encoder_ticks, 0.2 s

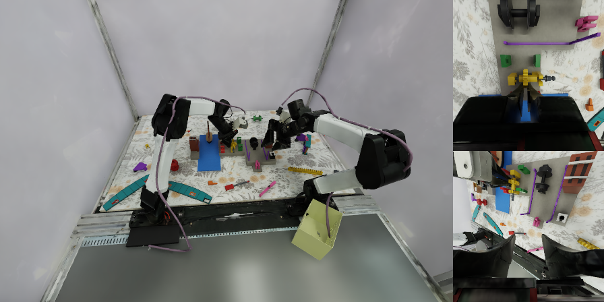R joints 13 61 44 -34 -23 21, 233 -166 148, 48 52 -71, 16 -85 -51, 61. L joints -34 124 96 -42 28 52, 362 -6 55, -1 -56 -83, -100 2 0, 9. Camera -381 67 707, 73 -6 -69, -8 -100 0
2199,2737,2549,1657,1790,2283,61,1658,3457,3142,1568,2372,2635,9

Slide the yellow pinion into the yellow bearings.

2199,2737,2549,1657,1790,2283,60,1660,3452,3135,1581,2368,2633,0
